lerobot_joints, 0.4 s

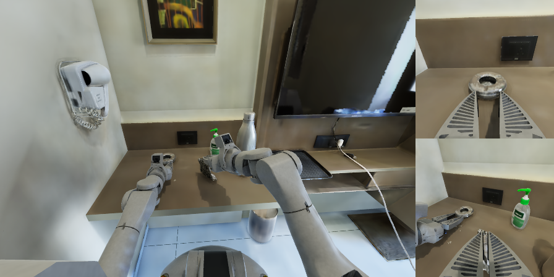R joints -74 -4 -21 -124 5 -70 7, 378 35 131, 77 44 -47, 49 -87 0, 8. L joints 78 2 1 -92 -4 27 7, 489 257 20, 94 8 -34, 9 -100 0, 45. Base. Camera -241 26 555, 89 1 -46, 0 -100 0
{"right_j1.pos": -74.1, "right_j2.pos": -3.8, "right_j3.pos": -20.6, "right_j4.pos": -123.9, "right_j5.pos": 5.1, "right_j6.pos": -69.7, "right_j7.pos": 7.3, "right_grip.pos": 7, "left_j1.pos": 78.4, "left_j2.pos": 1.7, "left_j3.pos": 1.1, "left_j4.pos": -91.6, "left_j5.pos": -3.9, "left_j6.pos": 27.4, "left_j7.pos": 6.8, "left_grip.pos": 38, "forward.pos": 0.0, "left.pos": 0.0, "turn_left.pos": 0.0}

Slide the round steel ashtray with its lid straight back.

{"right_j1.pos": -72.9, "right_j2.pos": -2.9, "right_j3.pos": -21.0, "right_j4.pos": -123.6, "right_j5.pos": 5.1, "right_j6.pos": -70.4, "right_j7.pos": 6.9, "right_grip.pos": 0, "left_j1.pos": 79.6, "left_j2.pos": 1.7, "left_j3.pos": 1.0, "left_j4.pos": -94.5, "left_j5.pos": -4.1, "left_j6.pos": 28.6, "left_j7.pos": 6.7, "left_grip.pos": 38, "forward.pos": -0.1, "left.pos": 0.0, "turn_left.pos": 0.0}
